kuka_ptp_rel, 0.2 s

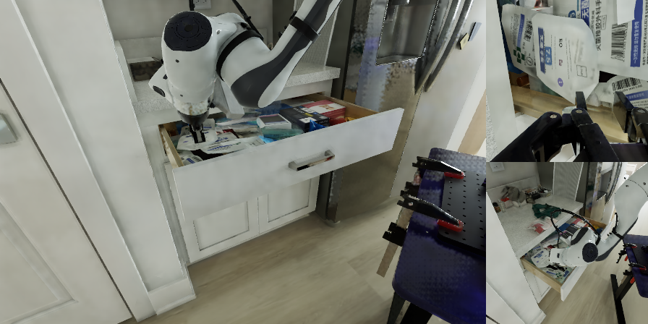R joints 19 43 4 -93 -70 139 18, 732 213 -65, 55 -39 -74, -62 40 -67, 32. Camera 236 605 194, 55 -66 -51, -79 -61 -6

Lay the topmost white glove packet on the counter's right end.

PTP_REL {A1 0.37, A2 0.97, A3 -0.51, A4 1.03, A5 -0.75, A6 0.03, A7 0.58}
GRIP(32.3)
